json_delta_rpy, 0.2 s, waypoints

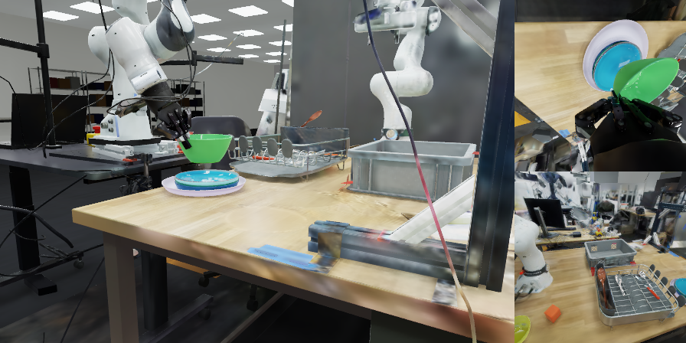R 424 -168 137, 37 31 -87, 2 94 35, 4. Camera 1098 -900 237, -52 84 -18, 85 53 0

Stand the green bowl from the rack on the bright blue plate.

{"arm": {"position": {"x": 3.1, "y": -4.0, "z": -5.9}, "rotation": {"roll": 0.1, "pitch": -0.7, "yaw": 0.2}, "grip": 0.00}}
